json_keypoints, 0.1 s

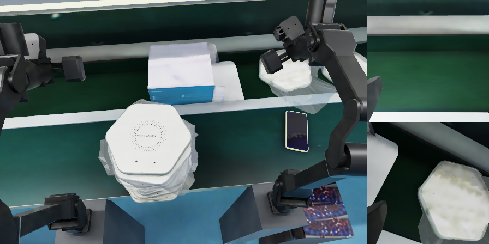R 409 -359 240, 69 -4 -72, 29 -90 33, 86. L 355 308 288, 77 1 -64, 1 -100 -1, 86. Camera -124 2 764, 50 -4 -86, -9 -100 0
{"right": {"points": [325.6, -354.1, 326.2, 393.6, -311.7, 222.3, 424.4, -406.7, 257.7]}, "left": {"points": [262.6, 306.6, 364.1, 355.4, 254.8, 287.2, 354.7, 360.8, 288.0]}}

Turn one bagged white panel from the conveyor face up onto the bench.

{"right": {"points": [348.6, -377.8, 305.9, 406.4, -344.4, 193.0, 449.9, -428.8, 240.1]}, "left": {"points": [262.7, 306.6, 364.1, 355.4, 254.7, 287.3, 354.8, 360.7, 288.0]}}
